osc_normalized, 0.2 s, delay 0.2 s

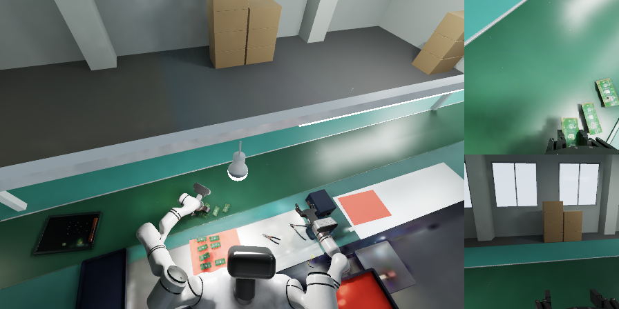R 419 -334 226, 93 24 -28, 25 -97 0, 64. L 457 200 59, 33 -17 -93, -48 -88 -1, 27. Camera -78 63 1262, 62 -1 -78, 3 -100 3

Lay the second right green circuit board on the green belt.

[0.000, 0.000, 0.000, 0.000, 0.000, 0.000, -1.00, 0.020, 0.010, -0.115, 0.003, -0.004, 0.006, 1.00]
